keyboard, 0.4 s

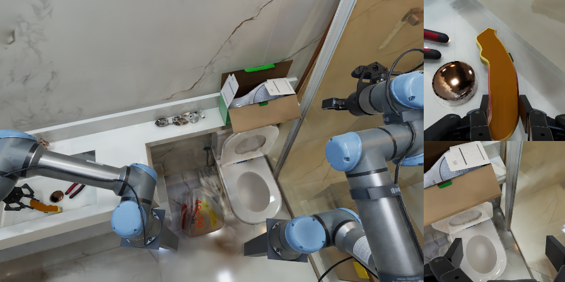R 436 599 456, 6 86 50, 100 -1 -10, 87. L -855 1140 257, 62 74 -24, -40 3 -92, 35. Camera 1046, 2 88 48, 100 -2 0

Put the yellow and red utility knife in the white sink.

R> x1 L> f4 x35
